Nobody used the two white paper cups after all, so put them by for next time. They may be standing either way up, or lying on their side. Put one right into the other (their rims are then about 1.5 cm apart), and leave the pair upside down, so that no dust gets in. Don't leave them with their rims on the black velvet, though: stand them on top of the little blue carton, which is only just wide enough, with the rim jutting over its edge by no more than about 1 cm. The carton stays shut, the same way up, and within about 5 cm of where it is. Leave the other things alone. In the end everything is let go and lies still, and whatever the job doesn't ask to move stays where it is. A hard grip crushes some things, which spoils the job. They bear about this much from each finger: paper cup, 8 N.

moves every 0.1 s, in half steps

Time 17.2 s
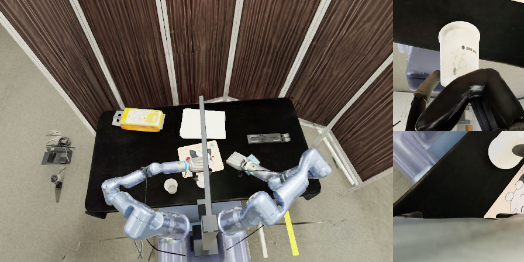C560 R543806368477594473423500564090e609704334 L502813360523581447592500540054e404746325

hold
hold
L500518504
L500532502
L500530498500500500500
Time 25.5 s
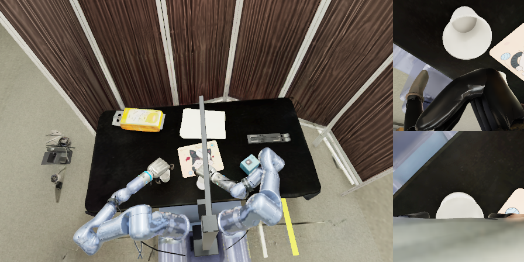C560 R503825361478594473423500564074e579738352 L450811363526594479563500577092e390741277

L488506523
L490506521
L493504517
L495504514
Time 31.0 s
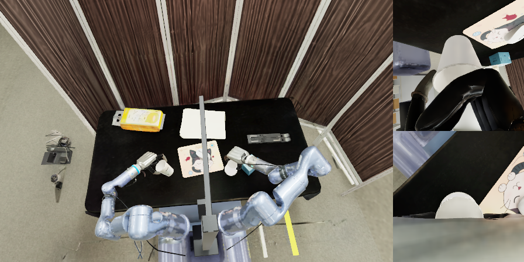C560 R545805376477593472423500564056e608702335 L445810375578557473543483589067e401759287

R543492519504496496500 L501486510497496486500
R552488522 L501482512494494479500
R574486530 L499478516492492475500
R543492515 L501486510495496486500
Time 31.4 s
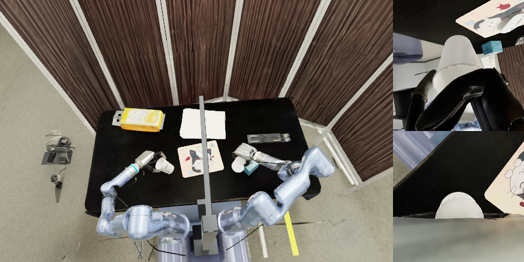C560 R556803380478593472423501564055e609698333 L445807377586545475536482591067e402760290

R543494517 L501486510497496484500
R552490522 L501482514494494477500
R568490530 L499478516494494475500
R562496527 L501476518494494473500
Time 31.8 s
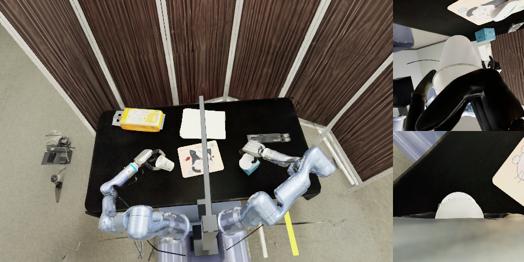C560 R567801385478593472424501564055e608697333 L444803380593530477530481594067e403761293

R564502525 L501474518492492471500
R547504518 L501480514494494477500
R517502507 L501478516492492475500
L500474522491490467500
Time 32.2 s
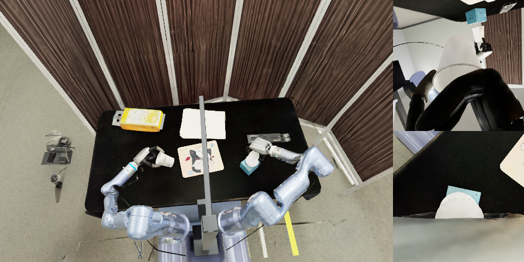C560 R575802388479594473423501564055e608699334 L444799383598510482520482596067e405762296

L498474524491490463500
L500474522489490463500
L501476518491490465500
L499480516493490467500
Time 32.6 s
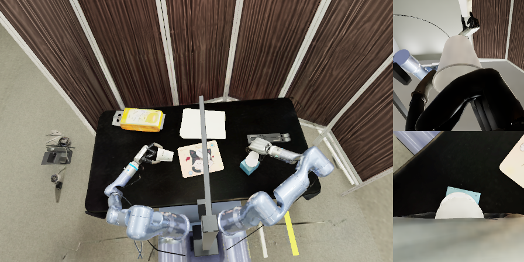C560 R575802388478594473423500564055e608699334 L443794387598484490508485599066e409764300

L499488512494494477500
L503488510494494479500
L501488510494494477500
L499492508494492477500
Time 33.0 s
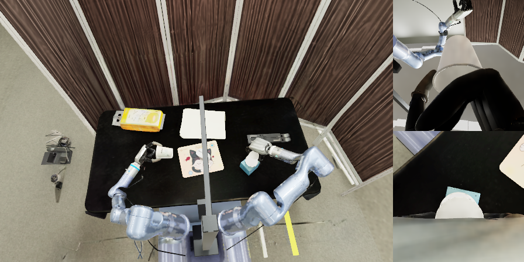C560 R575802388478594473423500563055e608699334 L443792389595470495502489599066e411766301

L499490510492492471500
L499490510489490467500e515510493
L501492508489488465500e515512487
L502496504489488463500
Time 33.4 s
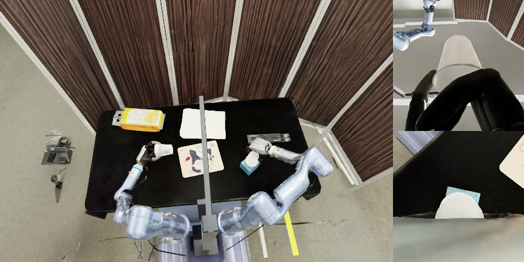C560 R575802388478594473423500563055e608699334 L443790391584446505492497600066e415769300

L502500502494494477500
L502502500498498494500
hold
hold
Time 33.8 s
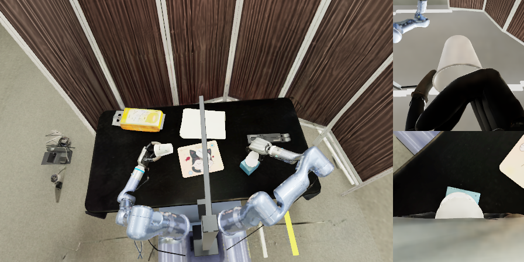C560 R575802388478594473423500563055e608700334 L443790391580441508490500600066e417770299

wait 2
R502510500500500502500
R502518502500500504500
R504520498
R504516498500502504500
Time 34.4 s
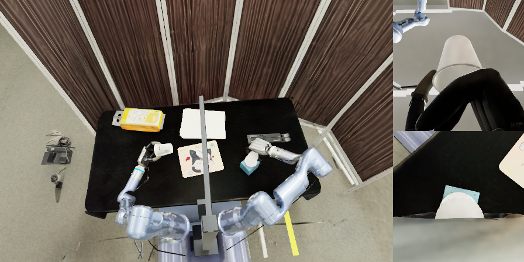C560 R575805388477593473422499563055e609703335 L443790391580441508490500599066e417770299

R502516498
R502516496
R502514498
R502510500
